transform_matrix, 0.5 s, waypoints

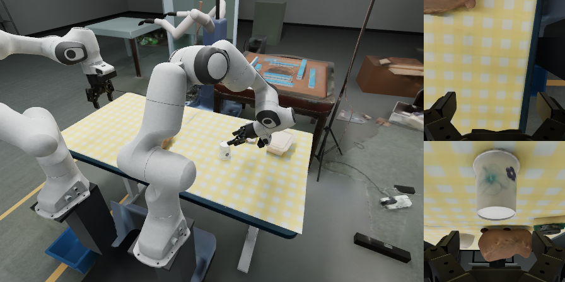R 487 -348 128, 1 80 -60, -100 1 0, 78. L 317 253 292, -6 -3 -100, -100 -4 6, 85. Camera -395 -589 825, 73 29 -62, 37 -93 0
right matrix: -0.005 -1.000 0.013 0.487 -0.602 0.013 0.798 -0.348 -0.798 -0.004 -0.602 0.128; gripper: 0.078
left matrix: 0.039 -0.998 -0.055 0.317 -0.999 -0.037 -0.027 0.253 0.025 0.056 -0.998 0.292; gripper: 0.085

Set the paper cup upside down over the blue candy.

right matrix: -0.004 -1.000 -0.002 0.486 -0.605 0.001 0.796 -0.349 -0.796 0.004 -0.605 0.135
left matrix: 0.046 -0.997 -0.056 0.317 -0.999 -0.044 -0.025 0.253 0.023 0.057 -0.998 0.292
